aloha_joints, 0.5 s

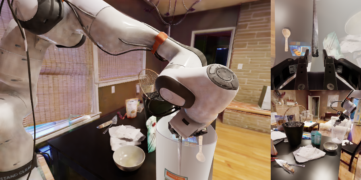R joints -31 20 -25 -108 51 110 64, 482 -392 244, 49 42 -76, -61 79 5, 32. Camera -6 -596 531, 71 68 -20, 70 -72 2
[-0.539, 0.355, -0.430, -1.877, 0.897, 1.925, 1.117, 0.37]

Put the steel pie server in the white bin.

[-0.553, 0.323, -0.462, -1.848, 0.861, 1.861, 1.134, 0.37]
